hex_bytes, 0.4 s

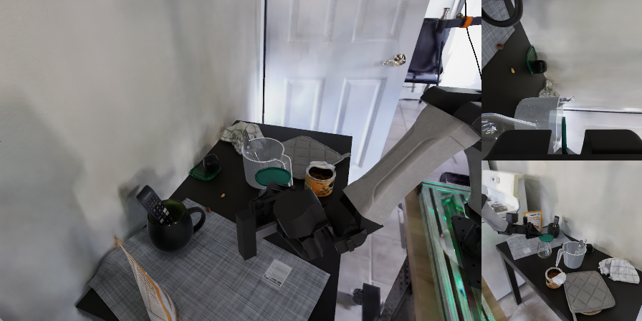R 61 406 480, -47 13 88, -3 -99 13, 4. Camera 558, -2 57 82, 100 3 0

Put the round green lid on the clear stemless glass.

8266FD75979A8C17A8FFF
